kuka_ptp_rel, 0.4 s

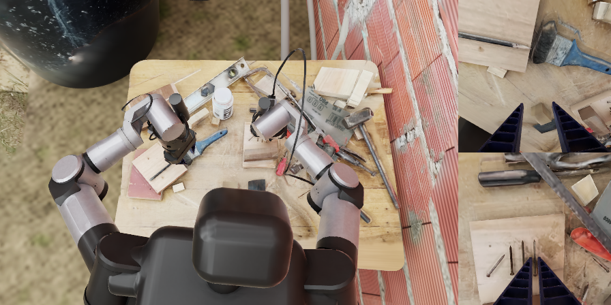R joints -64 -25 52 -59 -49 73 -46, 492 -119 34, 26 0 -97, 0 -100 0, 10. L joints -54 50 -44 -96 75 91 -20, 361 146 127, -7 -13 -99, 86 -50 1, 41. Camera 15 -2 1302, 30 1 -95, 7 -100 1

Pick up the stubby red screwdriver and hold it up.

R: PTP_REL {A1 -1.18, A2 0.48, A3 -1.56, A4 -1.44, A5 1.41, A6 5.54, A7 13.02}
R: GRIP(8.9)
L: GRIP(41.6)
